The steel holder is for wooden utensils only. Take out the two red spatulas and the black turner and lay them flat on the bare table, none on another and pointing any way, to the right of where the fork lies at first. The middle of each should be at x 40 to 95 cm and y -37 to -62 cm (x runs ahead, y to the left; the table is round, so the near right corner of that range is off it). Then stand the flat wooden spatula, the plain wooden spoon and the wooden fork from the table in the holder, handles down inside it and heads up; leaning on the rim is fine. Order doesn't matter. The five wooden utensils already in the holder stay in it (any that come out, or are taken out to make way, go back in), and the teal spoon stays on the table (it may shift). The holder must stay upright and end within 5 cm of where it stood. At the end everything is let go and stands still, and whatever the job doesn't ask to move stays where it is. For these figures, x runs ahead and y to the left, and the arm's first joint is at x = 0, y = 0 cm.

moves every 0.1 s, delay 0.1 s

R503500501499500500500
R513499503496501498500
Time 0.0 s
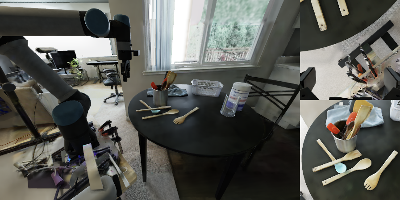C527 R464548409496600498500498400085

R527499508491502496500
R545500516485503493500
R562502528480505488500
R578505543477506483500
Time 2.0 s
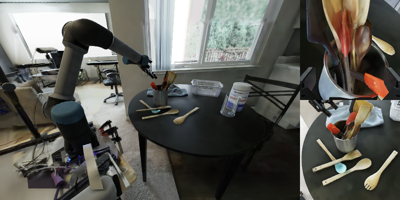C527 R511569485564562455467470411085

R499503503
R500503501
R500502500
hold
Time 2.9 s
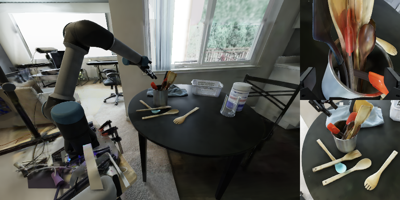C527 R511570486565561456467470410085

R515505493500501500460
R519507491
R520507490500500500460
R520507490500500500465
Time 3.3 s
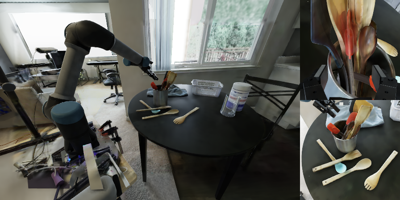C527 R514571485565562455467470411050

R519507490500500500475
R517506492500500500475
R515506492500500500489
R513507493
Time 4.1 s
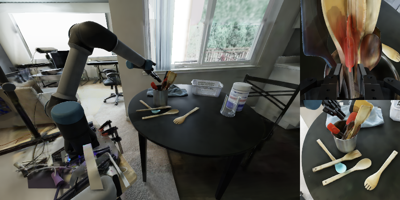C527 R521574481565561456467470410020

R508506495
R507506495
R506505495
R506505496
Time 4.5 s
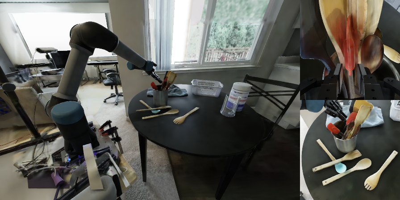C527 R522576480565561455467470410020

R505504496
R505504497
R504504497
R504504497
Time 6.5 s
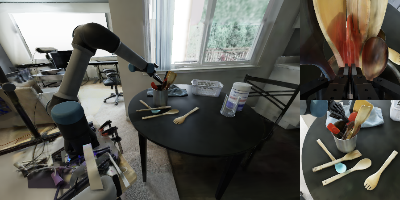C527 R526578478565561455466470411001

R500474506499499493499
R499457509499498490499
R499443513500497487499
R497430514501497486499
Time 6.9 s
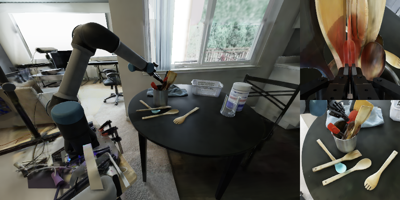C527 R526575479568558455466470411001

R495422515502497485499
R494415512503497487499
R493410508503497489499
R494428505502498492499
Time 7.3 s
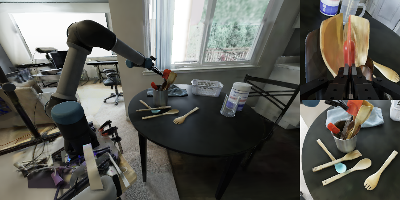C527 R526558482575550457465475410001

R500430498500497500499
R505430492498496506499
R513436484495494514499
R518441478493492520499
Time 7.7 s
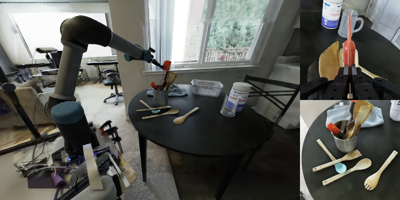C527 R526542482577549459467475409001

R522448473492491524499
R524453470491490526499
R525456468491489527499
R526457467490489528499
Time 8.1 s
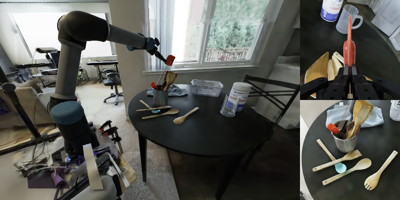C527 R531531476569560460479464409001

R519466475493492521499
R513475483495494514499
R506483490498497508499
R502488495499498504499
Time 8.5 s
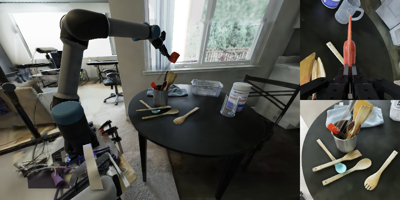C527 R536524469559570460493455411001

R500492497
R499493499
R499495499
R499495500
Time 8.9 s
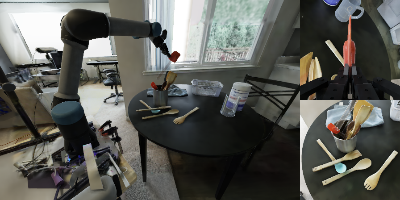C527 R537522468558571460496454411001

R499497500
hold
hold
hold
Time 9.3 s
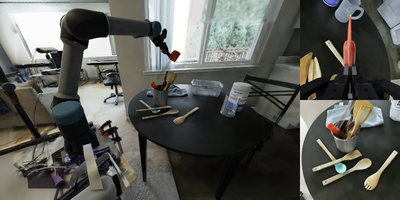C527 R537521468558571460496454411001

hold
R505505499
R518516496497499503499
R538534490494498507499
R562556481490497513499
R585579469487495518499
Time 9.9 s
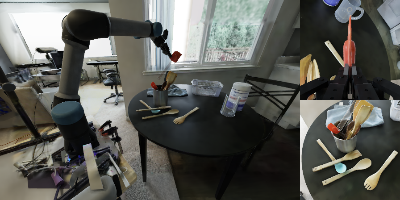C527 R540524467557572460497453412001

R572568473489496516499
R585584461488495520499
R595600447488494523499
R577583455491495519499
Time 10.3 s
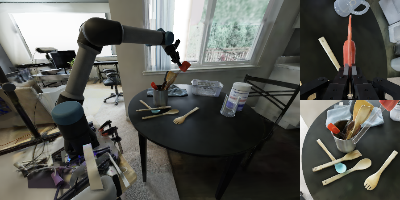C527 R559540460548575454508445417001

R587600440490493523499
R563576453493495517499
R572594438493493521499
R553573451495495516499
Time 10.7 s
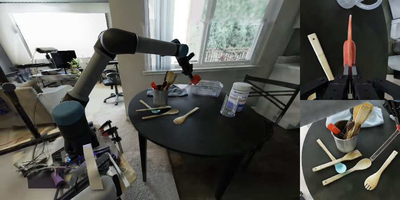C527 R578561448537578450521441422001

R562591435495494519499
R565604422496493522499
R552587435497494518499
R551594427497494519499
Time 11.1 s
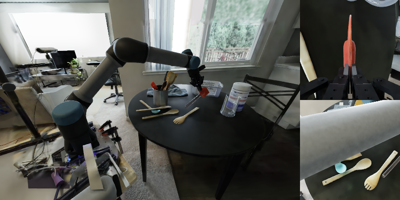C527 R592581433528581449534442426001

R545592427498494519499
R539587430499494518499
R530572442499495515499
R519551459500497510499
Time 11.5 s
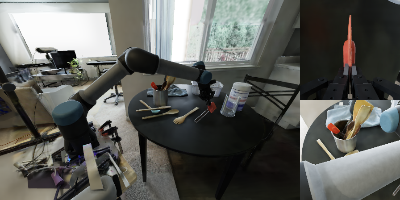C527 R603602416518584448546447429001

R511532475500498506499
R505519487500499503499
R502512493
R501508497
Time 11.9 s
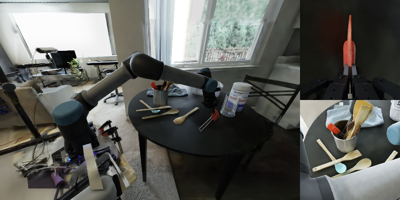C527 R607610408514585449551450430001

R500507498
R500507498
R500505499
R500503499
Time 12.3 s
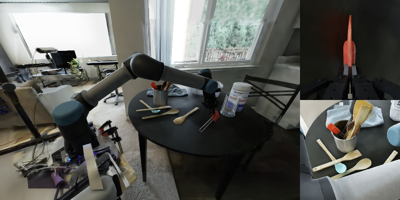C527 R607612408513585449551450430001

hold
hold
hold
hold
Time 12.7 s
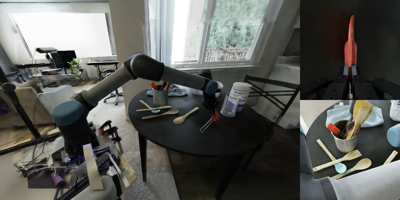C527 R607612408513585449552450431001

hold
R499499501500500500533
R499498501500500500533
R499498501500500500533
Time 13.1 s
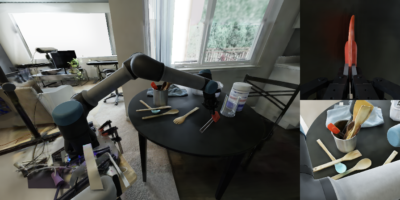C527 R607612408513585449552450431001

R499498501500500500533
R499497502500500500519
R500496502
R497481509500501499500
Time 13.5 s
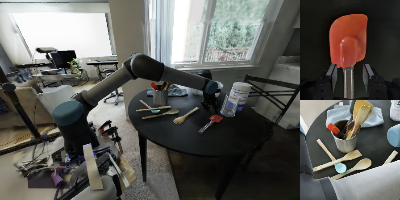C527 R607613408513585449552450430034

R494466516
R483453527502505493500
R474444535503508487500
R464440541505512482500
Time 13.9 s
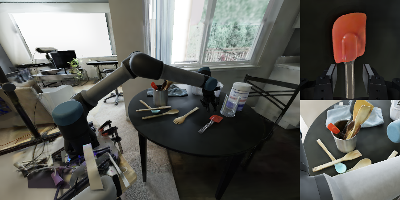C527 R605607411513585449550450429034

R457438545506514478500
R453438547506515476500
R463452536505512481500
R462452536505512480500
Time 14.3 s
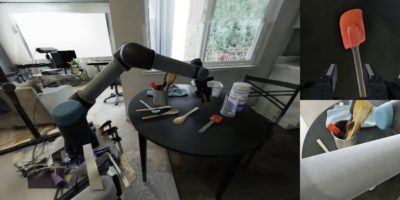C527 R596594421521584450533446423034

R461451537505513480500
R457447541505514478500
R453442544506515476500
R451440546506516475500
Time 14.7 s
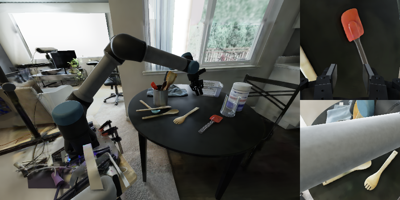C527 R586583430529582451516445418034

R462453536505512480500
R461452536505513480500
R460451537505513480500
R456447541506514478500
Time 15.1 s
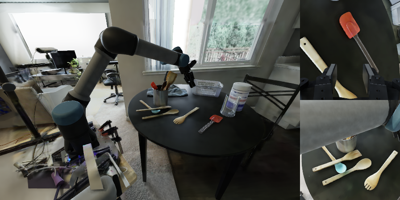C527 R576571440538578450496447415034

R452443544506515476500
R450440546506516475500
R461453535505512480500
R460452535505513480500
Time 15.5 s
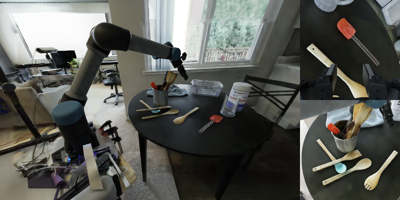C527 R566558451545572448476454415034

R460450537505513480500
R456445541506514478500
R453441544506515476500
R450438546507516475500
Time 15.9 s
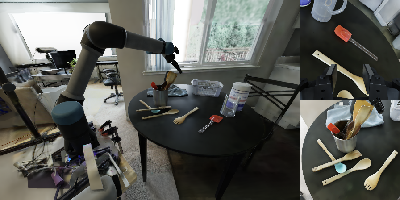C527 R556548460551566445460462417034

R461451536505512480500
R461450536506512480500
R460450537505513479500
R469461529504510484500
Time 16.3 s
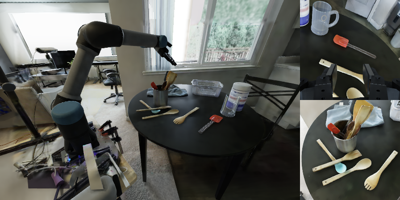C527 R546535469555559442444474421034

R477472521503507488500
R487483513502504493500
R494491507501502496500
R497496504
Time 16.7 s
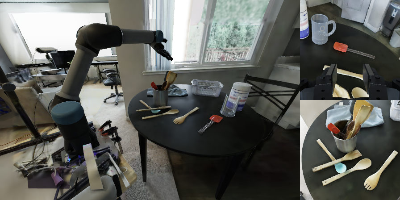C527 R539527475557555439436483425034

R499498502
hold
hold
hold
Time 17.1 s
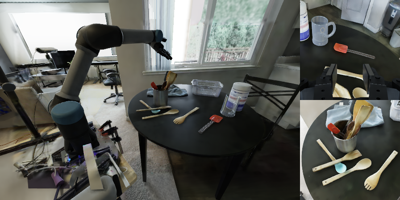C527 R539527476558554439436484425034

R494519520
R474561560
R450603596
R453595586
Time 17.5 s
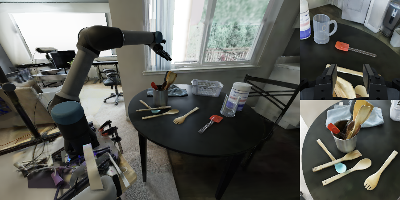C527 R537532481558554439436484425034

R461573565
R463565553
R474543534
R482530522
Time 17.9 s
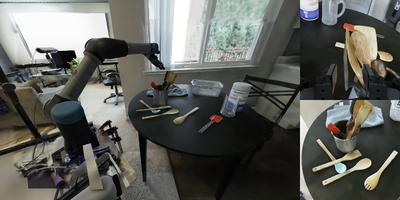C527 R527552500558554439436484425034

R489518513
R494510506
R497505503
R499503501
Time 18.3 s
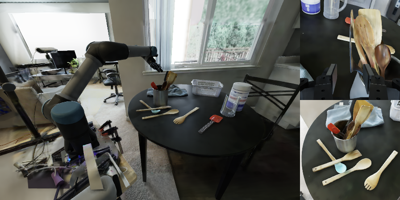C527 R524557504558554439436484425034

hold
hold
hold
hold
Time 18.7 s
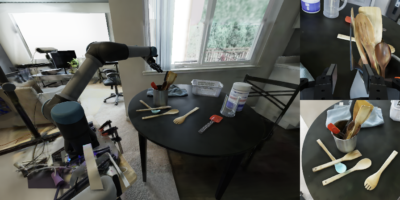C527 R523558504558554439436484425034

hold
R508507493498499498500
R524525479494498492500
R536541463490497487500
R537544457488497486500
R529533464491498488500
R518520475494499492500
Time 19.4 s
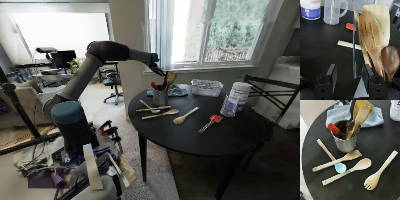C527 R530567498563545437436484425034

R510509485497499495500
R505502492
R502498496
R501497497
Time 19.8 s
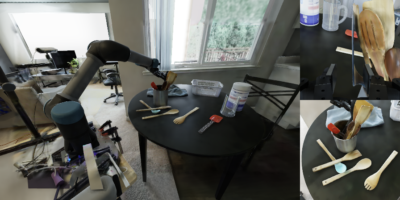C527 R533571493566539436436484425034

R501496498
R500497499
R500498500
hold
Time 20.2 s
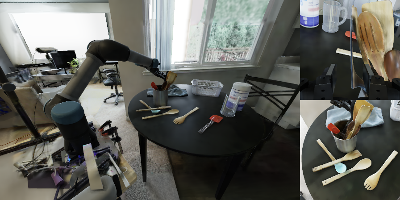C527 R534571493566539436436485425034

hold
R500500501500500501466
R500500501500500501466
R500500501500500501466
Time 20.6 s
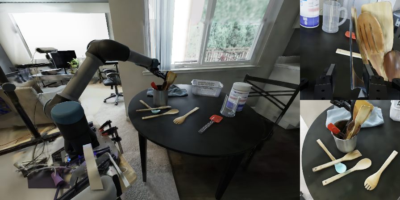C527 R534570493566539436436485425034

hold
R500500500500500500481
R500500500500500500495
hold
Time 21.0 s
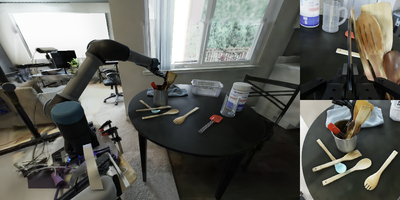C527 R534570493566539436436484425004

hold
R503487503
R506473506
R508459509
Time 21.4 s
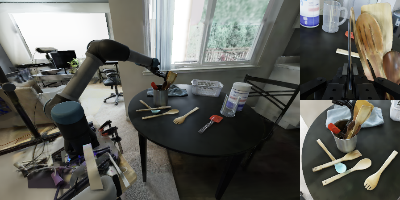C527 R534569493566539436436484425004

R509448511
R506439510
R502434510
R499427505
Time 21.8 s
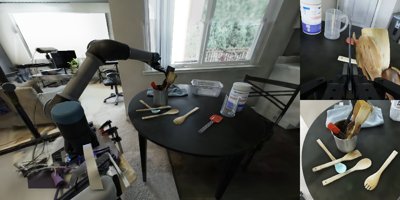C527 R536557495566539436436485425003

R497423501499500501497
R498419489499500504497
R499416478499500506497
R501420461499500509497
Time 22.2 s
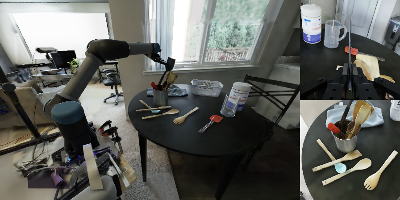C527 R536539496565540436436483425003

R501439464499500508497
R503444454499500510497
R504446446499500512497
R505444437499500514497
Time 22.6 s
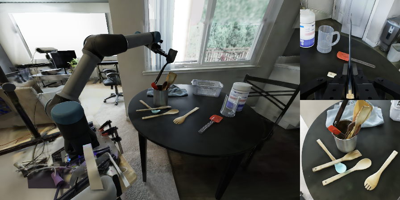C527 R536523487562544435438478425003

R504456448499500511497
R502469463499500508497
R501483478499500504497
R500491489
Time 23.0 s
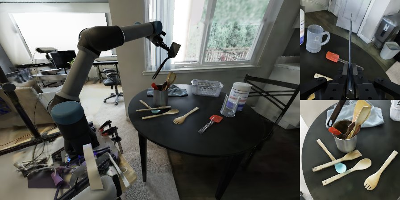C527 R537512475558549435440472425003

R500496495
R500498497
hold
hold
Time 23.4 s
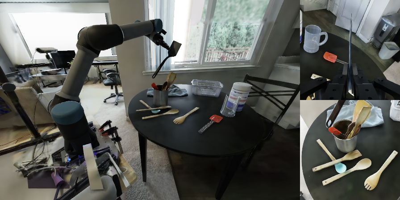C527 R537511473557549435440471425003

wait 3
R504504499500500501497
R515513494499500503497
R532528486498501507497
R552547475496502512497
R573567462494503516497
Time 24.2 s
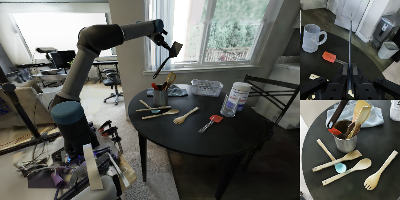C527 R540513471556550434441469426003

R590586446493503521497
R574573454495502517497
R583585441495502520497
R590597426495502522497
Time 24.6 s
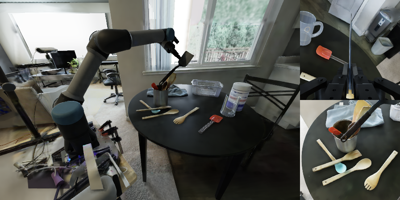C527 R558529460547554430444457429003

R572580438496502518497
R580594421497502521497
R558571440498501516497
R566586422499501519497
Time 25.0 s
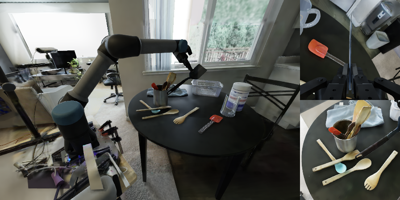C527 R577548444537559428451446431003

R549567440499500515497
R557583419500500518497
R543566437500500514497
R549581417500500517497
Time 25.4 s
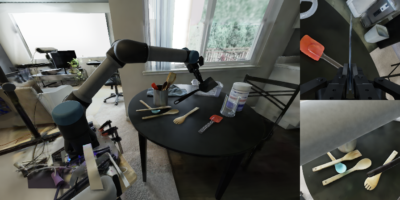C527 R591565427528563427459439432003

R551592402501499519497
R540577419501499516497
R539583409502499517497
R534583407503499517497
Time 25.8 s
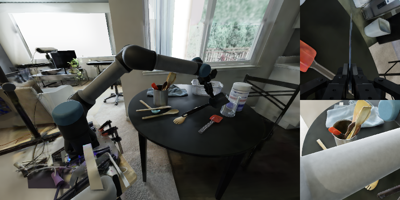C527 R602583406519566428468435432003

R525566427502499513497
R521564428502499512497
R516557437502498510497
R512547449502499508497
